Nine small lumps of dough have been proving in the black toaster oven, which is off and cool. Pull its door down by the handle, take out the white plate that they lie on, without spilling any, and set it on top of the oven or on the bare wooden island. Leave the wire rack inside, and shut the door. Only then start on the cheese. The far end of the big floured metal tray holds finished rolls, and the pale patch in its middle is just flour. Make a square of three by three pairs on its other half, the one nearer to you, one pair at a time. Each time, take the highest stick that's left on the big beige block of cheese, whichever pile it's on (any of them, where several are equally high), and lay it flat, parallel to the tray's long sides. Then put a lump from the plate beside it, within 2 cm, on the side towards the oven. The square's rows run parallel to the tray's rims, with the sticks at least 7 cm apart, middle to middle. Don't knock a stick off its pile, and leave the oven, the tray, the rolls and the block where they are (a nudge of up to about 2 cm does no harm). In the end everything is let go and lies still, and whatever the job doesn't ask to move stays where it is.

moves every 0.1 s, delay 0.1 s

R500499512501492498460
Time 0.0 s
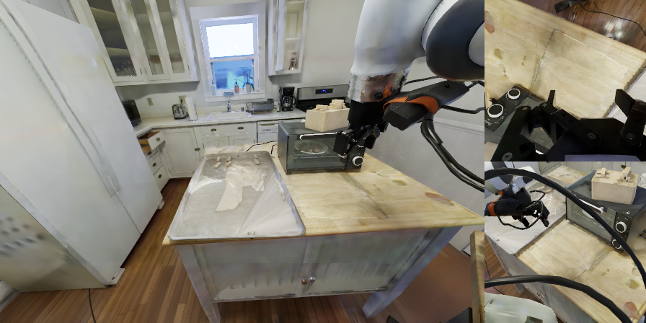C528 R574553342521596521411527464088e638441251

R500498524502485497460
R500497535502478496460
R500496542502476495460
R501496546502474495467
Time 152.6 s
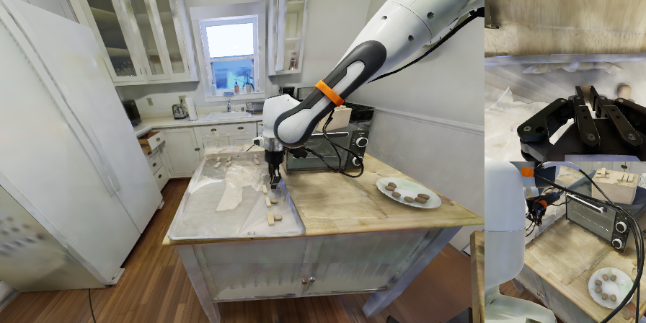C528 R523600374499600497504498400015e602469316

R495515506503501498490
R496515506503501498490
R495514505
R496511503
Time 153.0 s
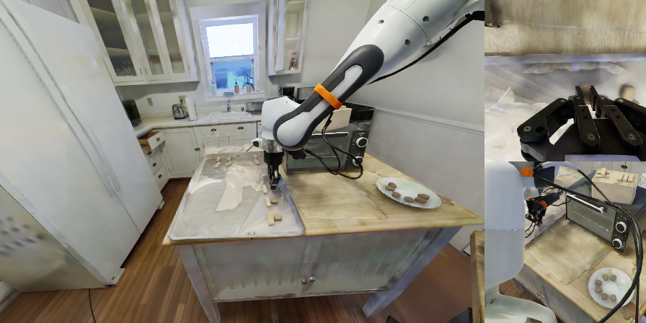C528 R522603375500600500504500400015e601470316

R498506502
R499501502
R501497501
R501497501
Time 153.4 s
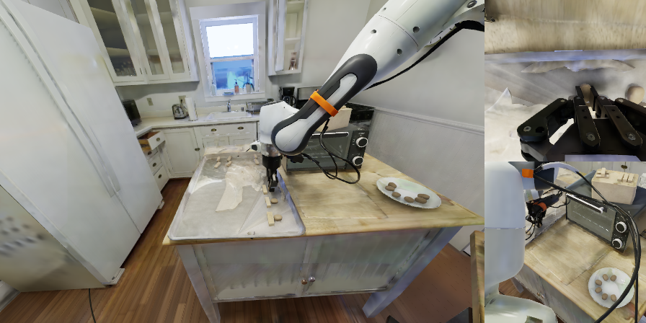C528 R521605376501600500503500400015e599472317

R502498499
R502498498
R502499498
R502499498
R502499498
R502499498
R502499498
R502499498500500500540
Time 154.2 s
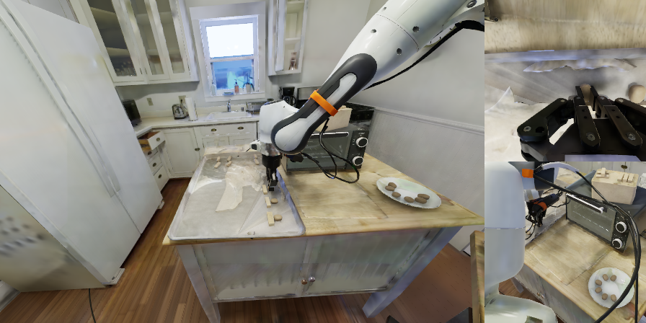C528 R521605376500600500503500400015e599472317

R502499498500500500540
R502499498500500500540
R502498498500500500540
R502498499500500500532
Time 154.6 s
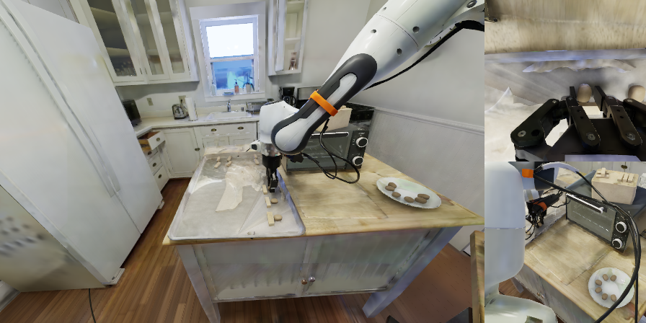C528 R521605376501600500503500400042e599472317

R501498499500500500524
R501498500500500501515
R500499500500500501506
hold
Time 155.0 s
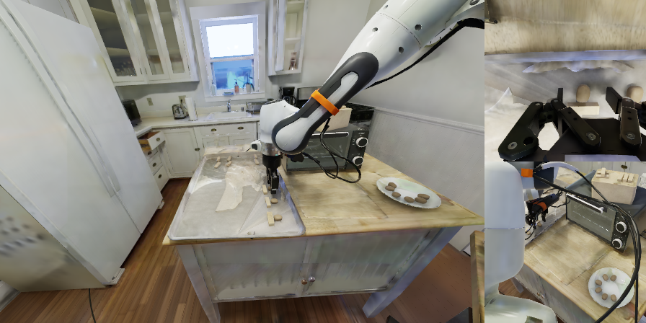C528 R522604375501600500503500400066e600472316

hold
hold
hold
hold
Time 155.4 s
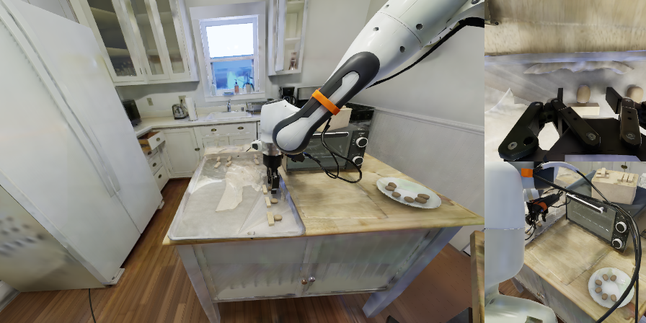C528 R522604375500600501503501400066e600471316

hold
hold
R500486500
R500472500
